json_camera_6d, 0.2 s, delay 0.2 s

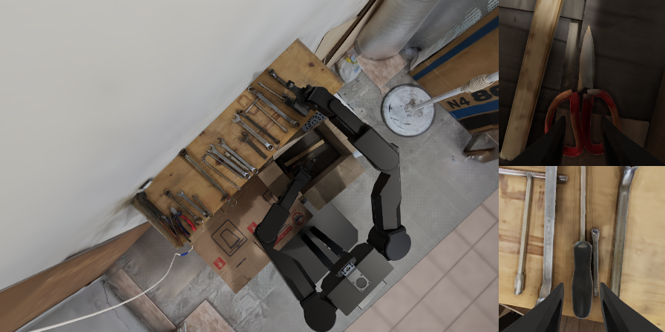R 197 -267 1116, -28 -16 95, 55 -83 3, 36. L 285 16 1435, 22 -22 95, 76 65 -2, 35. Camera 1472, 0 -4 -100
{"right": {"position": [0.197, -0.267, 1.116], "rotation": [-0.782, -0.531, -0.325, 0.554, -0.832, 0.027], "gripper": 0.036}, "left": {"position": [0.285, 0.016, 1.435], "rotation": [0.613, -0.726, -0.311, 0.759, 0.651, -0.023], "gripper": 0.035}}

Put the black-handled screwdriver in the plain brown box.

{"right": {"position": [0.197, -0.267, 1.121], "rotation": [-0.791, -0.521, -0.322, 0.553, -0.833, -0.010], "gripper": 0.038}, "left": {"position": [0.285, 0.016, 1.430], "rotation": [0.614, -0.726, -0.309, 0.758, 0.652, -0.023], "gripper": 0.036}}
